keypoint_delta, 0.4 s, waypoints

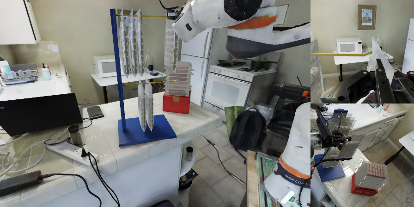R 82 -58 662, -24 0 97, 97 1 24, 5. Camera 466, 0 42 91, 100 0 0

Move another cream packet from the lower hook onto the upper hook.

R480502496503501501494500499
